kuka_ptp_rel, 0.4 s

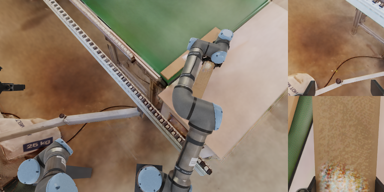R joints -108 -148 -35 -88 90 5, 766 -696 530, -1 0 -100, -39 -92 0, 82. L joints -43 -53 -110 -87 70 42, 371 366 851, 48 0 -88, 0 -100 0, 87. Camera 21 -275 1606, 41 2 -91, 6 -100 0

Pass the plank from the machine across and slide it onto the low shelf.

R: PTP_REL {A1 3.38, A2 10.18, A3 -10.23, A4 -1.33, A5 0.52, A6 7.90}
R: GRIP(41.8)
L: PTP_REL {A1 -0.28, A2 1.93, A3 -3.47, A4 -9.14, A5 -5.08, A6 20.96}
